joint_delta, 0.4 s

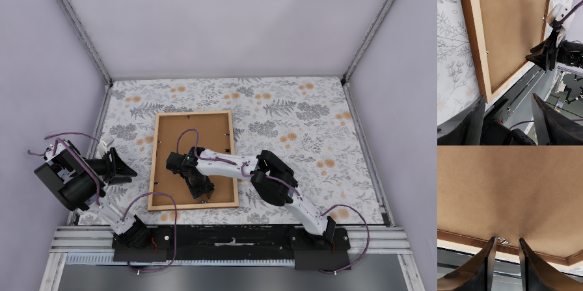R joints 66 133 108 -64 1 39, 147 95 23, 0 0 -100, 47 -88 -1, 27. L joints 45 101 61 -82 49 50, 198 350 107, 29 -78 -55, 3 -57 82, 54. Camera -158 19 959, 49 2 -87, 1 -100 -2

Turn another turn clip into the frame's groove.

R504494482512500500499 L500502500500500500501
